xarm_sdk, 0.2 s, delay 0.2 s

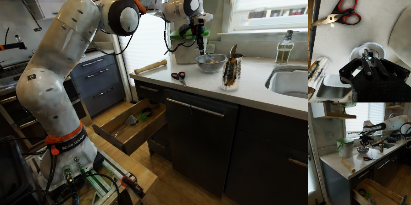R 810 -136 125, 19 -11 -98, 85 51 11, 23. Camera -81 -571 368, 60 62 -50, 66 -74 -13
arm.set_servo_cartesian([809.8, -136.0, 124.8, 173.6, 11.1, 119.9])
arm.set_gripper_position(223)

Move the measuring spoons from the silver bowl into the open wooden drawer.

arm.set_servo_cartesian([746.8, -108.4, 154.1, 173.5, 11.1, 127.2])
arm.set_gripper_position(0)
